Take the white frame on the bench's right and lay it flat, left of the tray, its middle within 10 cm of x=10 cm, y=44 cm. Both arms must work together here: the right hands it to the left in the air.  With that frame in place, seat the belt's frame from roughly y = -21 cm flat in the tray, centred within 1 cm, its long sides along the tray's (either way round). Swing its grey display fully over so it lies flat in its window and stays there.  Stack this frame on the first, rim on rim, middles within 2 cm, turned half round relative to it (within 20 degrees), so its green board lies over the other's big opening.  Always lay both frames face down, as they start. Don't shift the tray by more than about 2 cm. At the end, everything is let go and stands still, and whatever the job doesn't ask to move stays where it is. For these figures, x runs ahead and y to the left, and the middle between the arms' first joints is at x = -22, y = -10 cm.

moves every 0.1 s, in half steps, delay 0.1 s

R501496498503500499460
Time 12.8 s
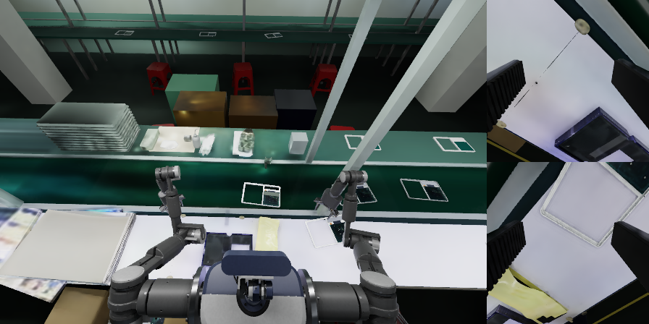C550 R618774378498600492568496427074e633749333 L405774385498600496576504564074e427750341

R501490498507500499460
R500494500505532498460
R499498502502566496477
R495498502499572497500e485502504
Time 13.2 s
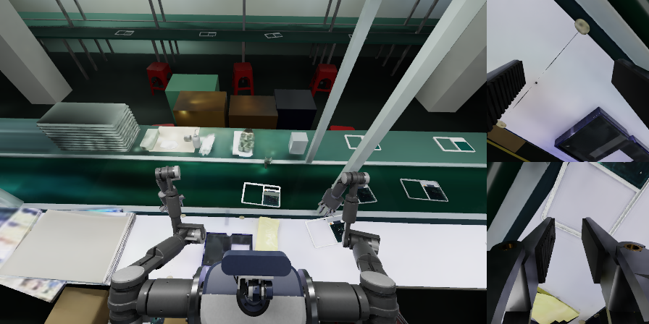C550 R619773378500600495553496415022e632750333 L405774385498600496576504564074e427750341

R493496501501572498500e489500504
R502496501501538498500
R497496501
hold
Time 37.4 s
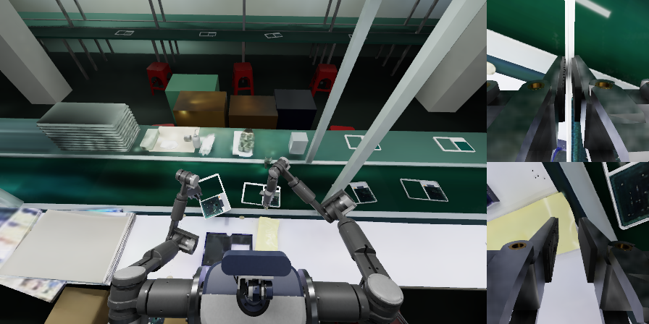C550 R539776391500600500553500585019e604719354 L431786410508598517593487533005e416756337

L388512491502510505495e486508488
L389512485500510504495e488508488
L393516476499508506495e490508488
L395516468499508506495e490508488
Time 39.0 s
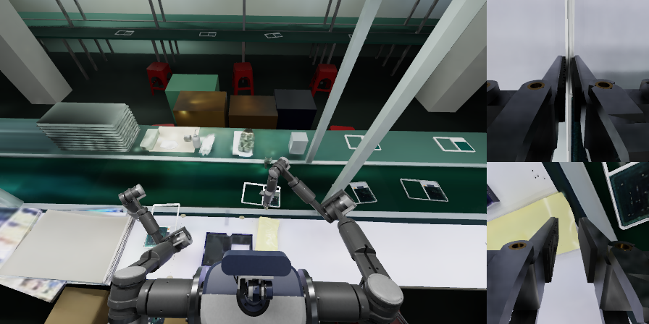C550 R539776391500600500553500585019e604719354 L358801373499600505600500502005e410762328

L474514454494504499495e497502496
L479512461496504500495e497502496
L484510465496504498495e497502496
L487506471e496500498
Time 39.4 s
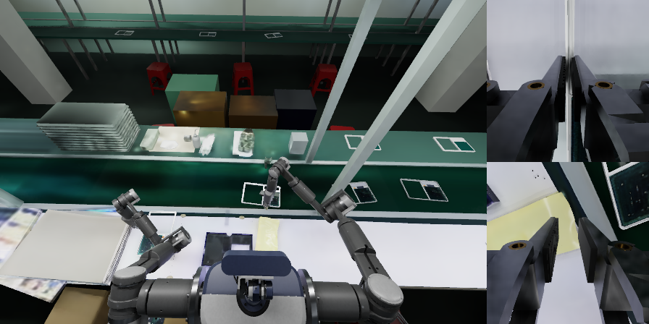C550 R539776391500600500553500585019e604719354 L353803364500600502600500498005e409763327

L489504481498502499495e498500499
L495502488e498500499
L497502496e498500499
L498502499
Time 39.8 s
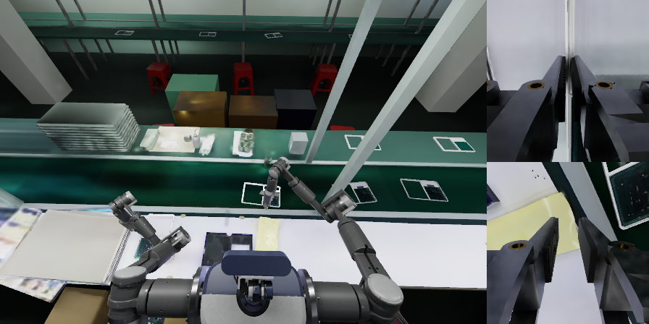C550 R539776391500600500553500585019e604719354 L352804362501600501600499497005e409763326

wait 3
L500514500e504504496
L500538500e511512483
L503544499e512514481
L504526496e507508490
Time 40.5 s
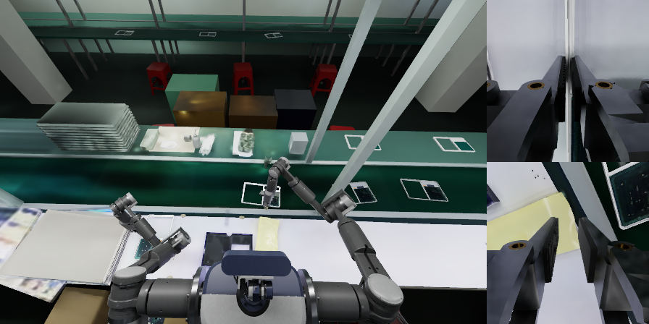C550 R539776391500600500553500585019e604719354 L351808362500600501600500498005e410764325

L502508496
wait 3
L503502499
L502502501
L500504500
L500506500
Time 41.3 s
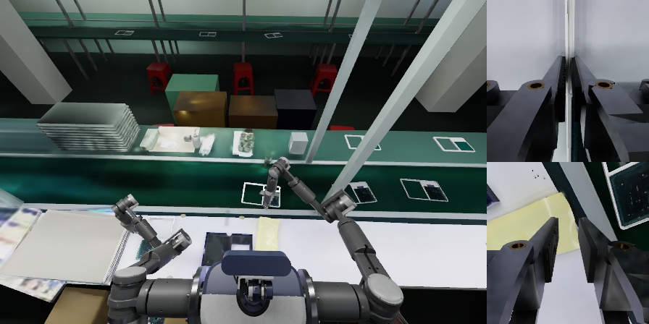C550 R539776391500600500553500585019e604719354 L351810361500600501600500498005e411765324

L501506498
L503504499e512494508
L500504500e512494508
L503506504
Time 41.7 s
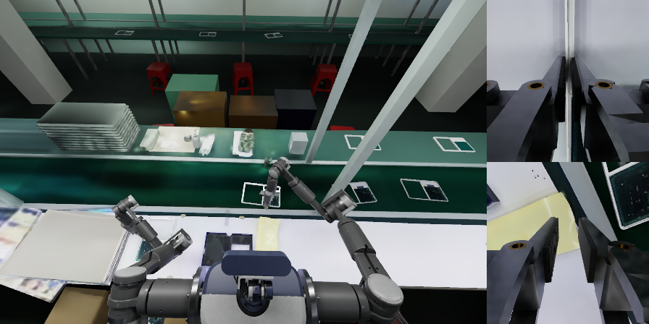C550 R539776391500600500553500585019e604719354 L351812360500600500600500498005e412765324

L502506501
L502504501
L500504500
L500506500
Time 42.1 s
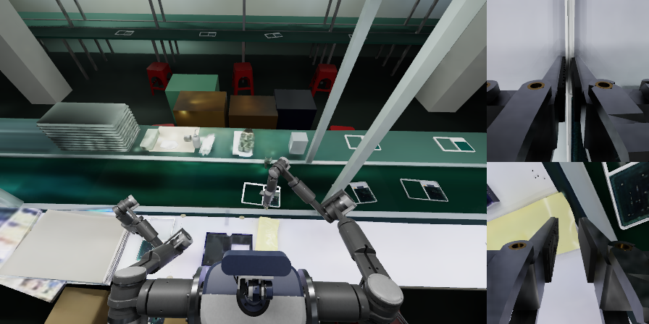C550 R539776391500600500553500585019e604719354 L351813361500600500600500498005e412765324

L500506500
L502504501
L502504501e510494507
L501506498e512494508
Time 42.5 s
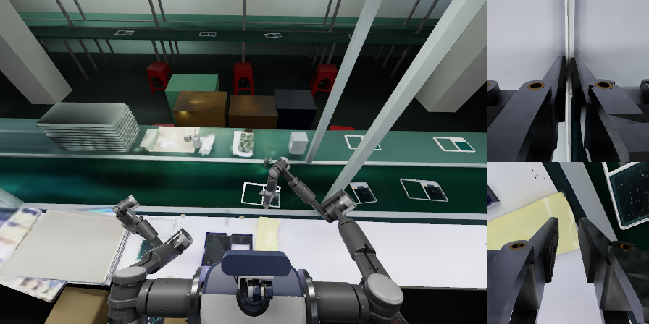C550 R539776391500600500553500585019e604719354 L351813361500600500600500498005e413765324

L504506502
L500500500
L500500500
L500500500
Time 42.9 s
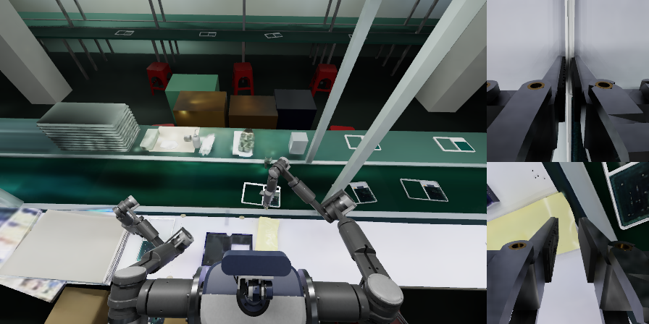C550 R539776391500600500553500585019e604719354 L351814361500600500600500498005e414764325

L501498498
hold
L501500503500500500516
L502500501500500500516
L500500500500500500514
L500500500500500500505
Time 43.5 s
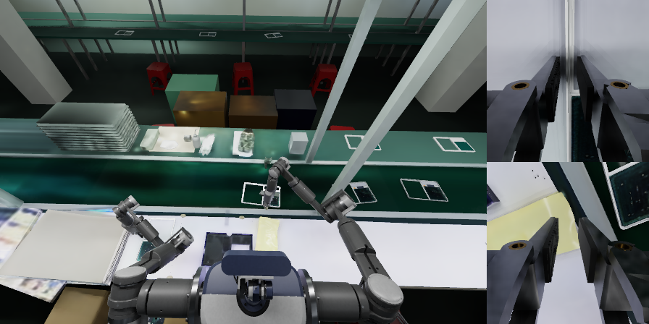C550 R539776391500600500553500585019e604719354 L351814361500600500600500498017e414764325

hold
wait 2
L500482500
L500464500
L498432504
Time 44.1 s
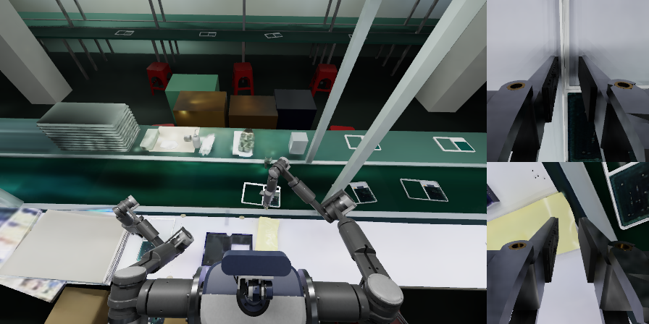C550 R539776391500600500553500585019e604719354 L352813360501600500600499498018e414764326

L498408504
L495442506
L495484506
hold
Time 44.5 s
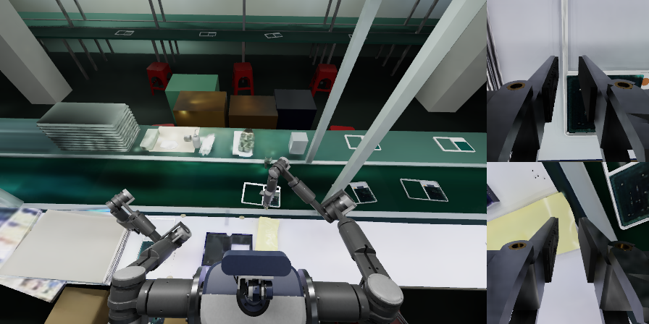C550 R539776391500600500553500585019e604719354 L352799361501600501600499498018e411760331

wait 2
R496504503499498502500e501502498
R488518510498492508500e506512496
R480536519498486517500e512524490
R475550528497480523500e518536487
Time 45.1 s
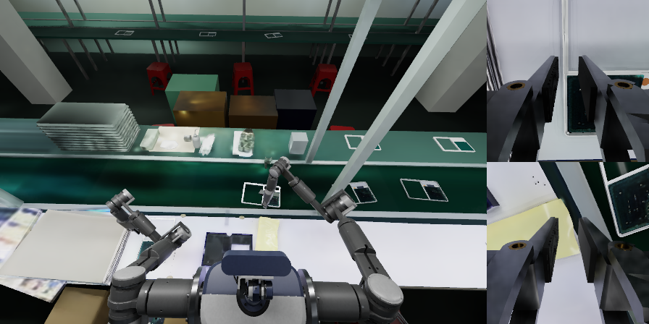C550 R537777394495600500549502587019e605720354 L352799361501600501600499498018e411760331

R476564535498478526500e520542483
R478572540502478528500e521546479
R484576546505478529500e523550476
R494576548509482527500e524550474
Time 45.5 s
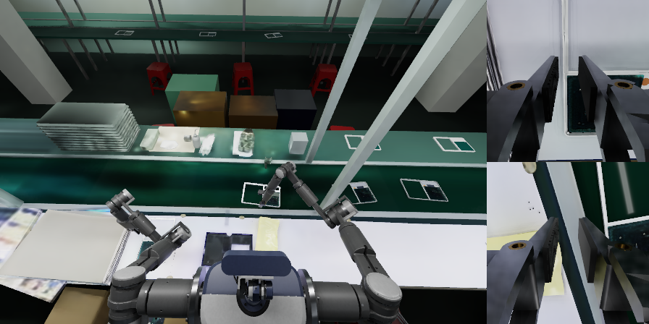C550 R531790402475597499530508595019e609729350 L352799361501600501600499498018e411760331

R503576548511486523500e524546474
R509572545513488520500e521540475
R516562539513490515500e518534478
R517548529509494509500e513526482
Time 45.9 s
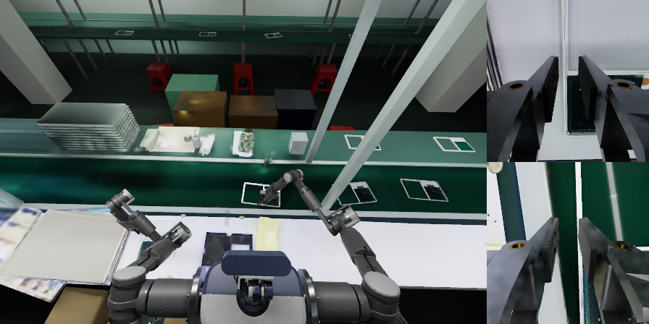C550 R530804413459591505516502599019e613737345 L352799361501600501600499498018e411760331

R512530517504498504500e508516488
R504512504e505508494
hold
hold
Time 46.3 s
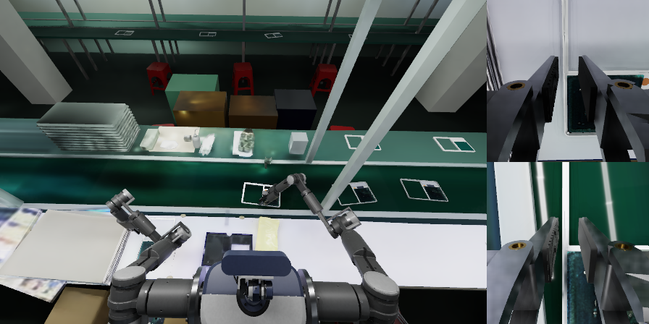C550 R532809416456589507514500599019e614740343 L352799361501600501600499498018e411760331

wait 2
R499506497e503506495
R498516495e504510493
R499518493e504510493
R500510496e503508495
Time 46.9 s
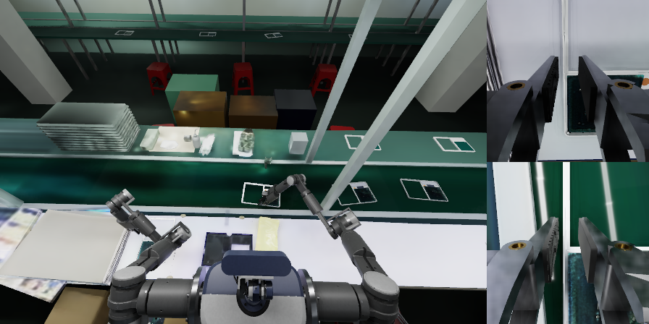C550 R532811416455589507514500599019e614741343 L352799361501600501600499498018e411760331

R501504498
hold
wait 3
R500502500502500501500
R502504501
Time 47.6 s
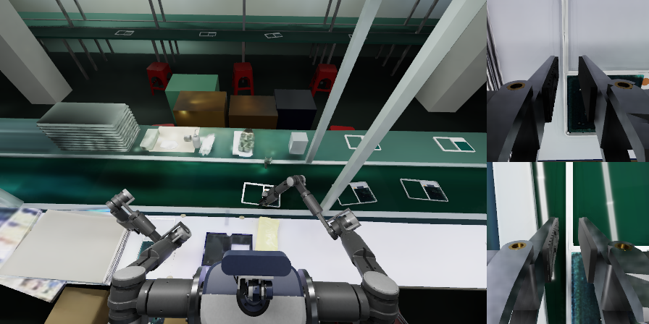C550 R532812415455589507514500599019e615742342 L352799361501600501600499498018e411760331

R503506499
R500506500
R500506500
R500506500
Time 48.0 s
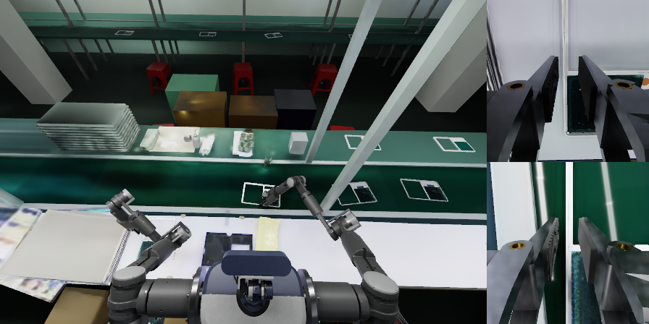C550 R532813415455589507514499599019e615742342 L352799361501600501600499498018e411760331

R500504500
R498504499
R500506500
R500506500
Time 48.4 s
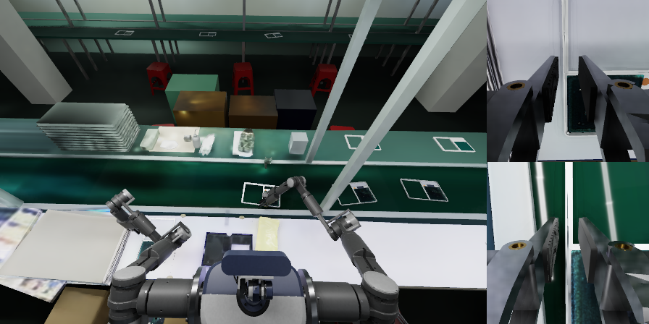C550 R532814415455589507514499599019e615743341 L352799361501600501600499498018e411760331

R500504500
R498504499
R500506500
R500506500
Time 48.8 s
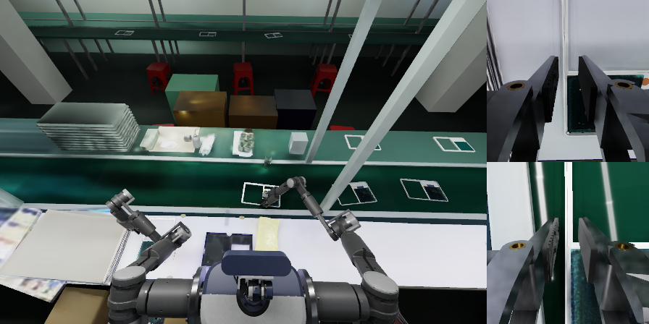C550 R533815416455589507515499599019e615743341 L352799361501600501600499498018e411760331

R500500500
R500500500
hold
R500500500
R503498499
hold
R500500500
R498498499
R500498500500500500479
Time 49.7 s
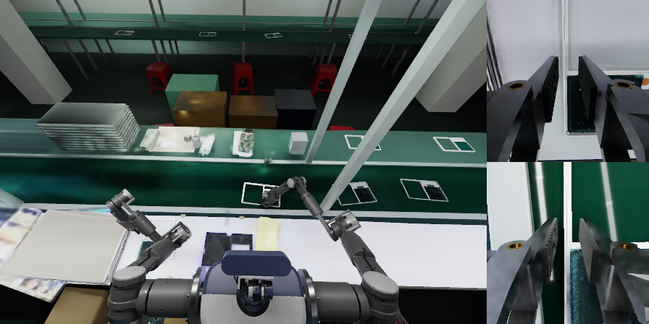C550 R533815416455589507515499599020e615743341 L352799361501600501600499498018e411760331

R500500500500500500479
R500500500500500500490
R500498500500500500495
R500500500500500500495
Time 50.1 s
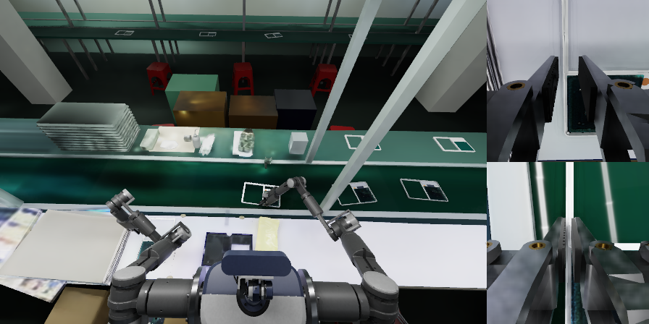C550 R533815415455589507515499599005e615743341 L352799361501600501600499498018e411760331

R500500500500500500495
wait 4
R500494500
R500490500
R500480500
R502472501
R486454478
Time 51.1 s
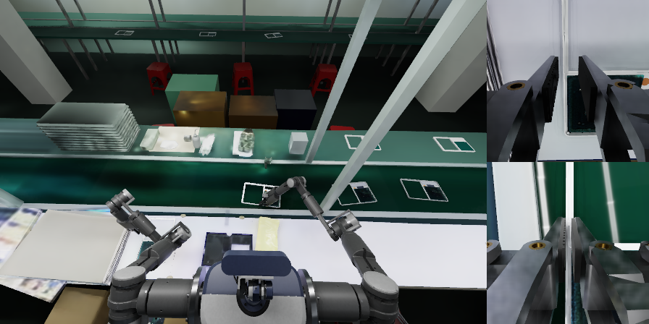C550 R533813414455589506515500599005e616743341 L352799361501600501600499498018e411760331

R472436457
R469432451
R469432449
R469434449
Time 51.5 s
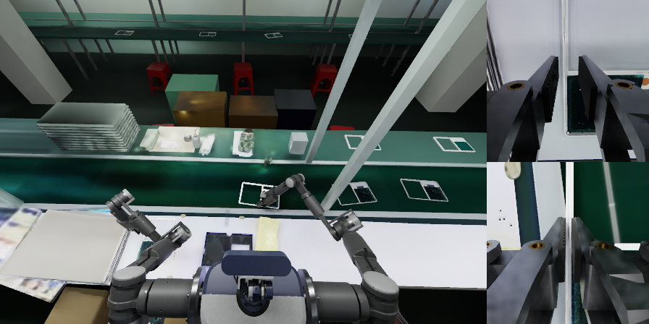C550 R526798404455589506515501599005e618742341 L352799361501600501600499498018e411760331

R468434448
R478458471
R494488495
hold
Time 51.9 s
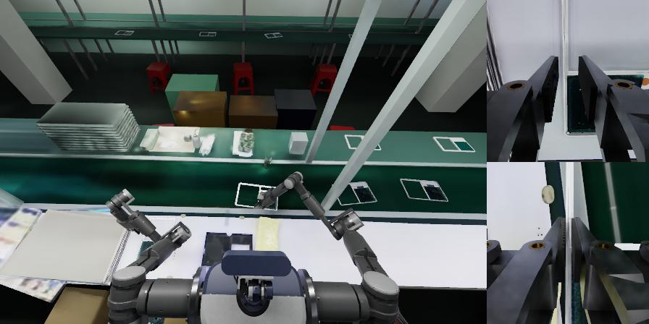C550 R522790397455589507515500599005e618742342 L352799361501600501600499498018e411760331

hold
R487506485e492504498
R455522442498496495495e475516492
R416540385495492491495e453528483
R385542336496490494495e435540473
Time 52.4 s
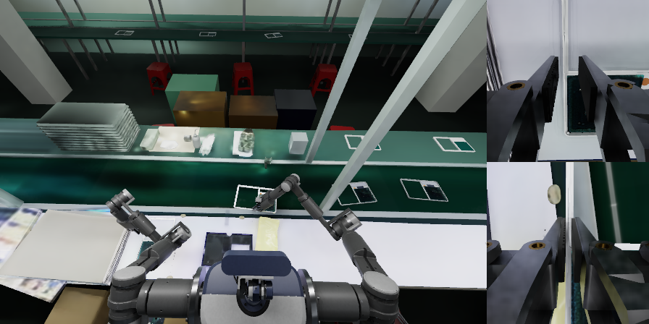C550 R515794387459591506514500599005e613744340 L352799361501600501600499498018e411760331

R373534301498488495495e426544465
R375518284500486500495e419542460
R384498284502486505495e421538456
R406484306503488508495e431532459
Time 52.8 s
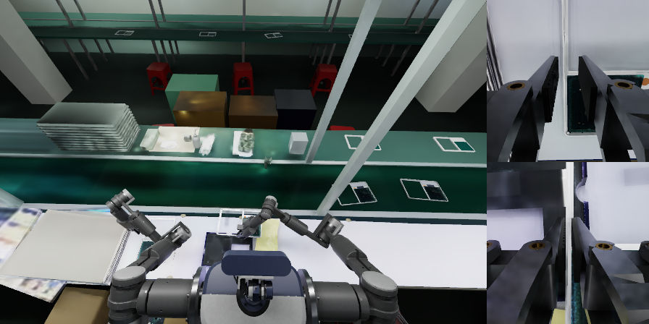C550 R493799351460592503509500600005e601751334 L352799361501600501600499498018e411760331

R429476346502492510495e445522466
R458480404500494509495e468512480
R482490460e488504492
R497498492
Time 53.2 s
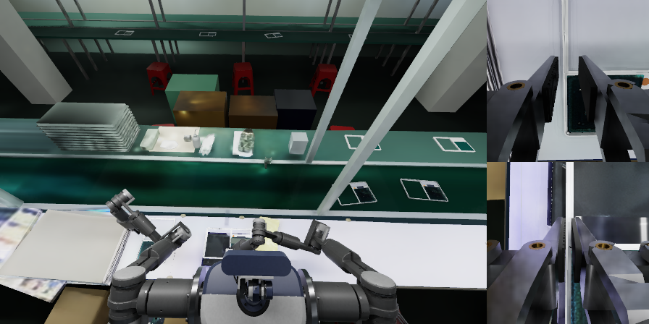C550 R479794323454589502503500600005e590755328 L352799361501600501600499498018e411760331

hold
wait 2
R500510496
R499518493
R502520492
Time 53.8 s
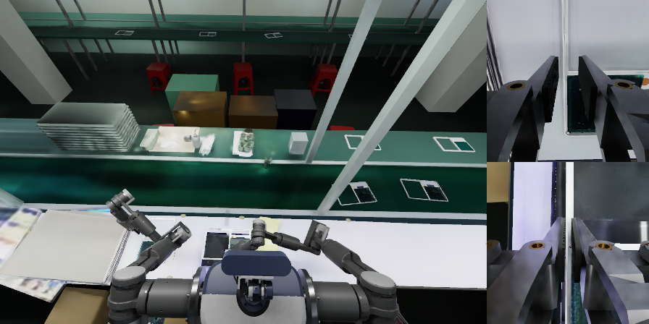C550 R479795322454589502503499600005e590756328 L352799361501600501600499498018e411760331

R502518492499502497495e507494508
R502516492e507490512
R503514495
R503514495
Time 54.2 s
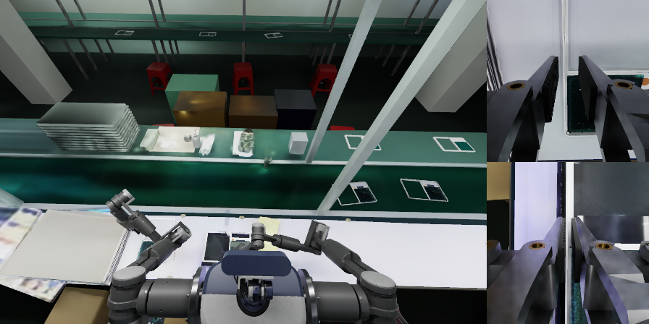C550 R479799320455589502503500600005e591756328 L352799361501600501600499498018e411760331

R500512496
R500510496e508492511
R500510496e509490513
R503510499
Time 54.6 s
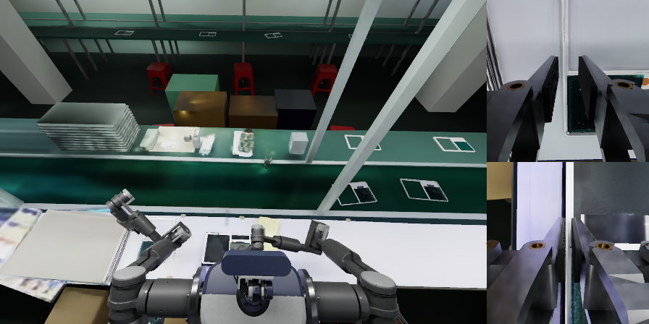C550 R479802319455589501504500600005e592756328 L352799361501600501600499498018e411760331

R502508496
R501504498
R502504501
R500506500e506488514
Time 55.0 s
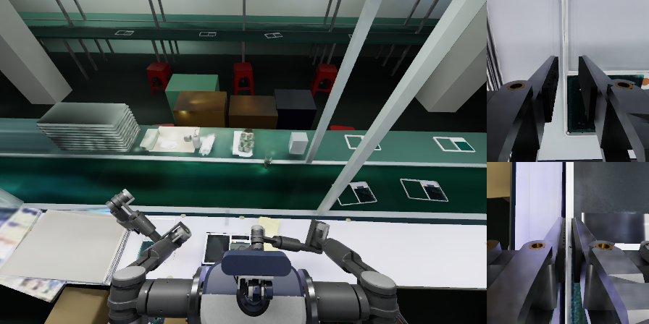C550 R479802319455589502504500600005e593755329 L352799361501600501600499498018e411760331

R500506500e505486516
R503506504
R501506503
R502506501
